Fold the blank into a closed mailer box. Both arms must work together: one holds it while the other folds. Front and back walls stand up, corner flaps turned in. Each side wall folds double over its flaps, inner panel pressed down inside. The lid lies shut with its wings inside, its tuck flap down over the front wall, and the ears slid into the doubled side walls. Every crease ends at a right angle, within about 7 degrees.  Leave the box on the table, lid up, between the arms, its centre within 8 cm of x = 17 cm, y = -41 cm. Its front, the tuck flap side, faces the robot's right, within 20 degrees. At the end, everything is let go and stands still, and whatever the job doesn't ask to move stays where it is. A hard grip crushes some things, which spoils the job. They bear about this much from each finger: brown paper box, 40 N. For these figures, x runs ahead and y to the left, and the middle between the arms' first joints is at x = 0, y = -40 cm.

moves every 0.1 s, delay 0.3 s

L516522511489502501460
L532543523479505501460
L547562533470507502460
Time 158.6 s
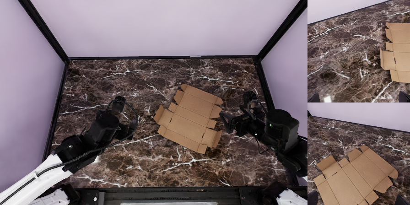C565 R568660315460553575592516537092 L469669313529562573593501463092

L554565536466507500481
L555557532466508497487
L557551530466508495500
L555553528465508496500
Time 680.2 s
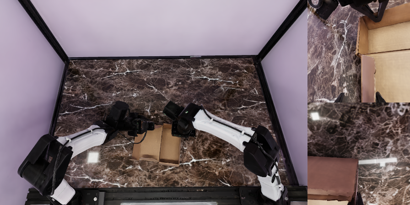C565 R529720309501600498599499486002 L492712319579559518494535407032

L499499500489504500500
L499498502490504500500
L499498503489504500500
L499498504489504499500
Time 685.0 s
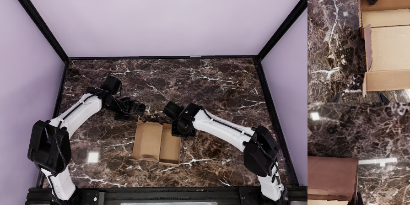C565 R529720309501600498599499486002 L477707326565575489483501401040

L482511495493502514500
L486513492494501511500
L491514491495501509500
L493513490496500507500
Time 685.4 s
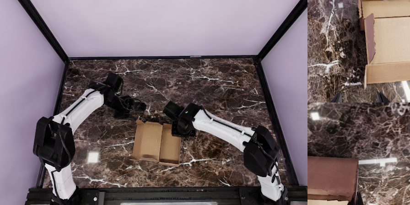C565 R529720309501600498599499486002 L475708328558580486481496402040

L494511491497500506500
L493510492497500505500
L493509491497500505500
L494509491497500505500
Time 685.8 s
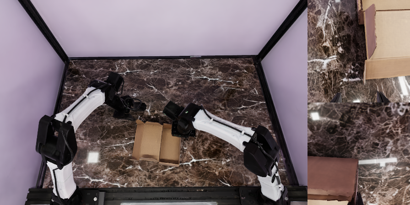C565 R529720309501600498599499486002 L474709328556582484481494402040

L493509491497500505500
L494509491497500504500
L495507492497500503500
L497504494497500502500
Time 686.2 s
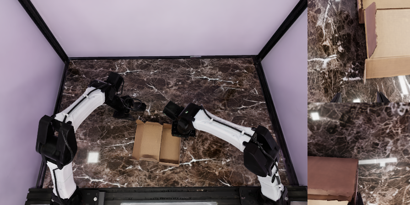C565 R529720309501600498599499486002 L474710328554582485482494402040

L499501497
hold
hold
hold
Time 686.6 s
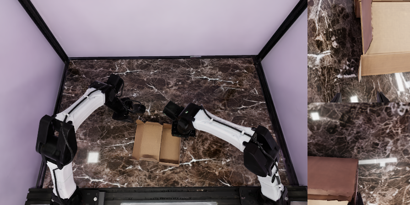C565 R529720309501600498599499486002 L472712326552584482482491402040

L502499501
L502499501
L502499501
L502499501
L502499501
L502498501
L502498501
L501498502
L501498502
L501498502
L502500501502499500492
L503502500502499500492
L504504499503498500494
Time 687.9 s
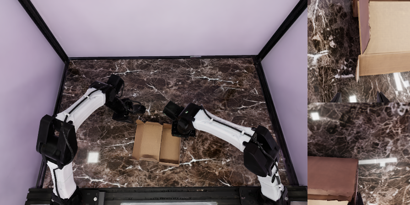C565 R529720309501600498599499486002 L472712325552584482482490402040

L505506499504497500500
L504507498504497500500
L503504499505497500500
L503500501506496500500
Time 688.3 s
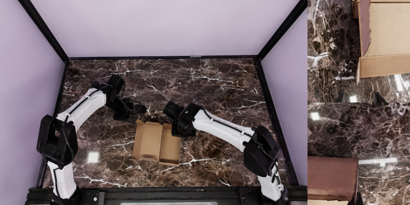C565 R529720309501600498599499486002 L474713325552584482482490402032

L503498502507496500500
L505499502508496499500
L508499503509496499500
L509500503509496499500
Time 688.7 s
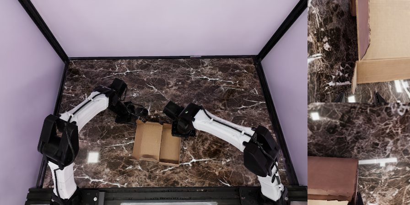C565 R529720309501600498599499486002 L475717323551584482484489402032

L510501503510495499500
L507498505509496499500
L503493506508496498500
L502488509508497498500
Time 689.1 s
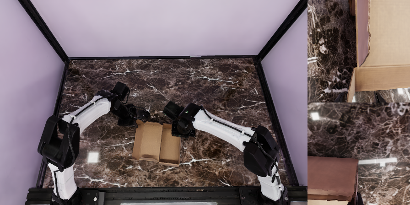C565 R529720309501600498599499486002 L477721321551585485486491401032

L500488508507497498500
L498489505506498499500
L498489504505498499500
L498490504504499499500
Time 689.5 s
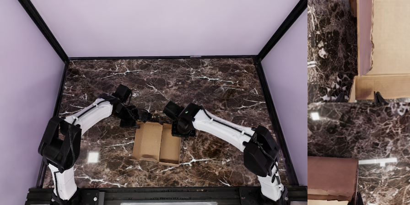C565 R529720309501600498599499486002 L479722322552585488487494401032

L499493504503499499500
L499499502
L498503500
L498503500
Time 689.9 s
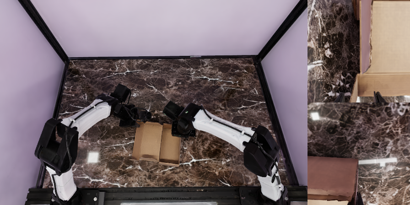C565 R529720309501600498599499486002 L479719323553585492488499401032

L499502500
hold
hold
L500501500500500500486
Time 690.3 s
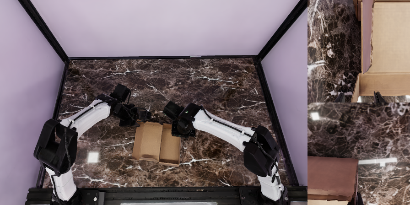C565 R529720309501600498599499486002 L478719323553585493488499401032

L500501501499500500486
L500501501499500500478
L500501501500500500486
L500501500500501500492
hold
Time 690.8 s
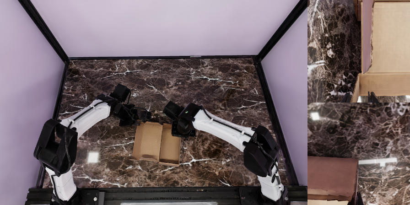C565 R529720309501600498599499486002 L478719323553585493488499401013

hold
hold
hold
hold
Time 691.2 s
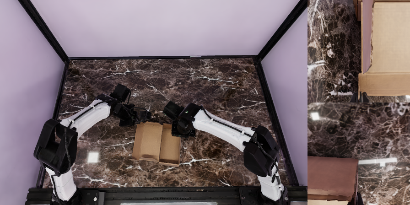C565 R529720309501600498599499486002 L478719323553585493488499401001

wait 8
L501500501499500500525
L501500500499500500525
L500500500499499500517
hold
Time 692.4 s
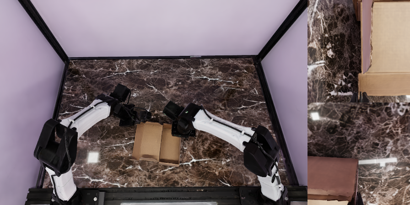C565 R529720309501600498599499486002 L479719323553585493488499401009

L500500498
hold
hold
hold
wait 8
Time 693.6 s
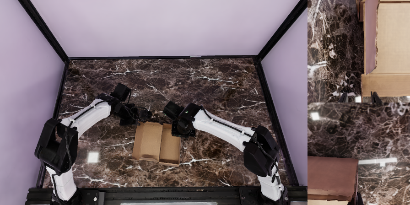C565 R529720309501600498599499486002 L479719323553585493488499401025

hold
hold
L499500499500501500480
L500500499500501500480
L500499500500501500487
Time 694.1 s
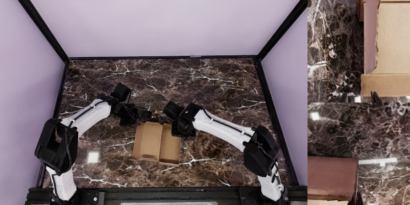C565 R529720309501600498599499486002 L479719323553585493489499401025

hold
hold
L500499501500502500500
hold
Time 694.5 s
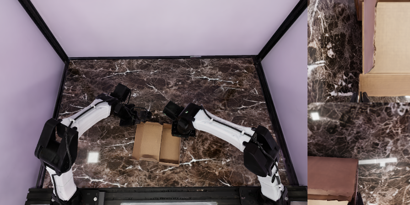C565 R529720309501600498599499486002 L479719323553585492489498401001

hold
L501499501499502500500
L501499502
L501500502
L501502501
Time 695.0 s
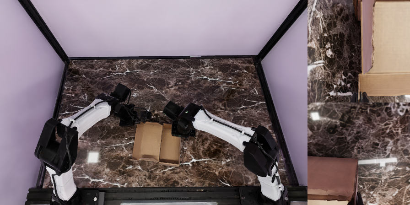C565 R529720309501600498599499486002 L478719322552585491487498401001

L501502501499500499527
L501501501500500499527
L501500501500500500518
L501500502
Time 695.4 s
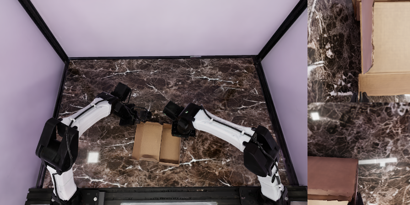C565 R529720309501600498599499486002 L479719323552585490486497401009

L501499502
hold
hold
hold
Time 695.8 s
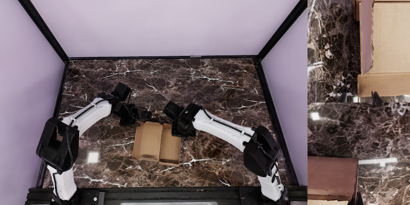C565 R529720309501600498599499486002 L479719323552585490486496401027

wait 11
L496498501500500500506
L494496502500500500506
L492493502500500500505
L491491502
L488486502
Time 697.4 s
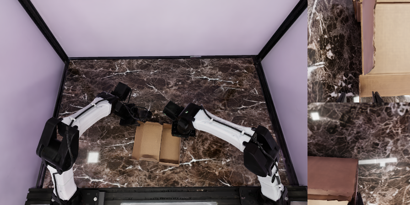C565 R529720309501600498599499486002 L479719323552585490486496401032

L486481501
L484475501
L483471500
L490468493503496497540
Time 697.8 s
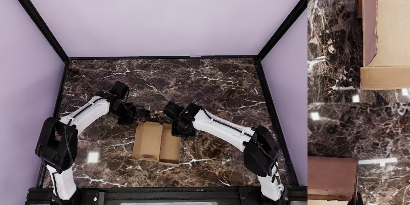C565 R529720309501600498599499486002 L476718324552585489487495401033

L497466486504490495540
L502465479504485494540
L505469477503481493519
L509473480504479492514
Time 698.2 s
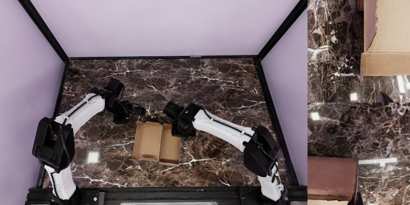C565 R529720309501600498599499486002 L471713324552585490490495401072

L511477481503479492500
L510477483504478492500
L509476486504477493500
L508481484505477493500
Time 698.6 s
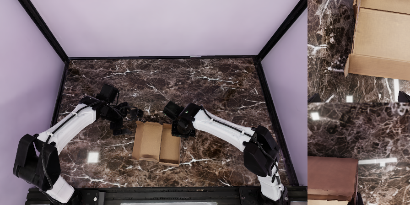C565 R529720309501600498599499486002 L471706315556583500507495400091

L508485482505476493500
L507490480506476493500
L507491481506476493500
L507490484507476492500
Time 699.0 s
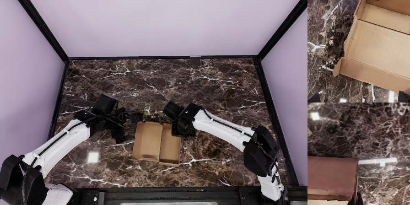C565 R529720309501600498599499486002 L473701308558580512525497403091

L507489485507475491500
L506489485507474491500
L505489485507474491500
L504489489507475491500
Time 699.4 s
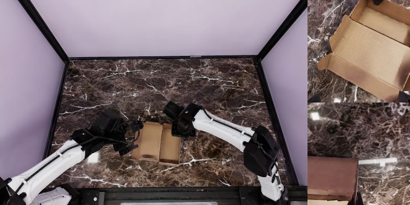C565 R529720309501600498599499486002 L475701299557578525541499409091

L502491492507477492500
L501492494506478492500
L500492493506479492500
L500492493506479492500
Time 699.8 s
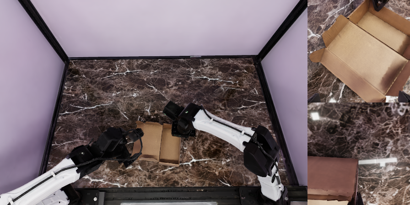C565 R529720309501600498599499486002 L477699291555575537556500417091

L500491492506479492500
L500494493507480492500
L499497493508481492500
L497501494509482492500
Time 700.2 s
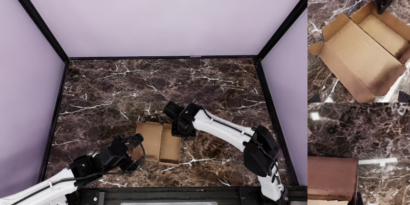C565 R529720309501600498599499486002 L479699286551572546566501425091

L498500494509482491500
L499497495510483490500
L500496495510483489500
L499498495510483489500
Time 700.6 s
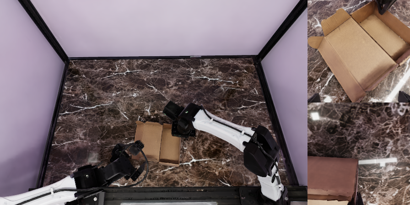C565 R529720309501600498599499486002 L480701281547570554573504432091

L498501495509482490500
L498503493510481491500
L498503491510481490500
L498502489511480489500
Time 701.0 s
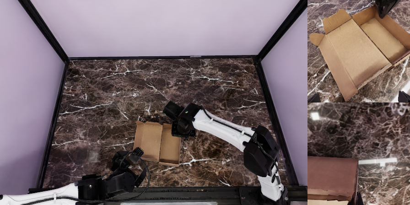C565 R529720309501600498599499486002 L481701276545564562579504439091

L498499490512480488500
L497498490512479488500
L498495490512479488500
L499496496512481487460
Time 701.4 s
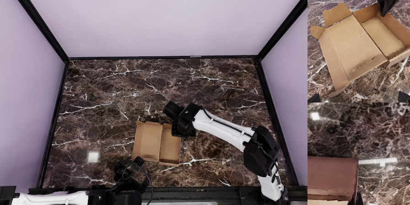C565 R529720309501600498599499486002 L482706270539559571585506447091

L498499502513483488460
L496504507513485490460
L499504507513487491460
L503503505513489490460
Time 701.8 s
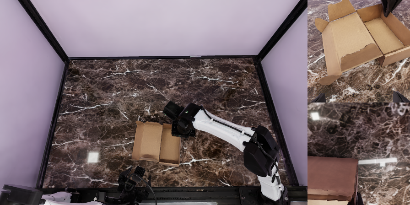C565 R529720309501600498599499486002 L484709265532552579591505460052

L504503504513490489477
L504504504514490490500
L504504503514491490500
L505500505512493490500
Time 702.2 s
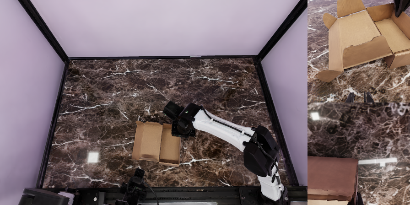C565 R529720309501600498599499486002 L484715266524546585595507469004

L502497508510496492500
L501494510509498493500
L502496512509499493500
L500499513509499495500
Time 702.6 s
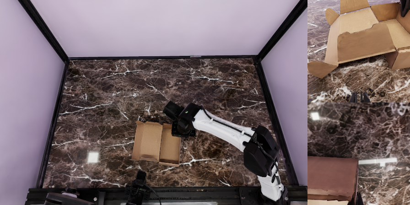C565 R529720309501600498599499486002 L485720267520541589597505476003

L497502515509499498500
L497502514509499499500
L498501514509499499500
L496498511509499499500
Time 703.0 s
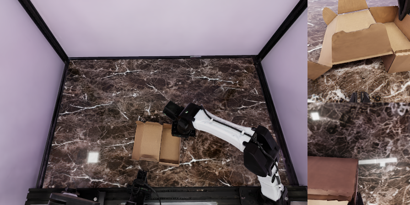C565 R529720309501600498599499486002 L488722268521539590597501476003

L494495509508499499500
L493492507508499499500
L492491507508499500500
L491492507508498500500
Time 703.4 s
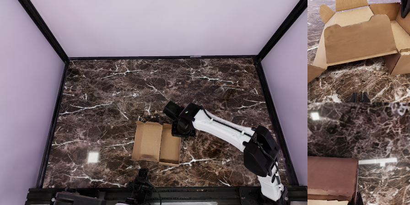C565 R529720309501600498599499486002 L489724270522538590597500476003

L491492507508498500500
L492492506507498500500
L494493505505498500500
L497495503503499500500
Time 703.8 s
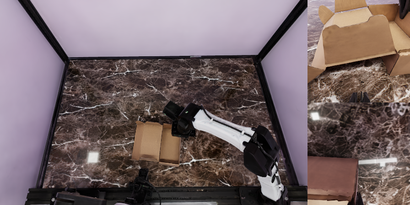C565 R529720309501600498599499486002 L488724270522536591597501476003

L499497501
hold
hold
hold
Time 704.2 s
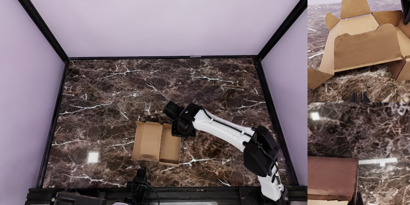C565 R529720309501600498599499486002 L487722272521532592597502477003

hold
L502503505
L504505511
L505508516
L508510518
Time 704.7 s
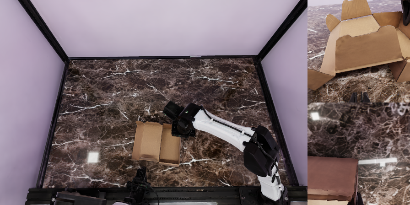C565 R529720309501600498599499486002 L487722272521531593597502477003

L510510516
L512509514498503499500
L513507513497504499500
L514507512497504499500
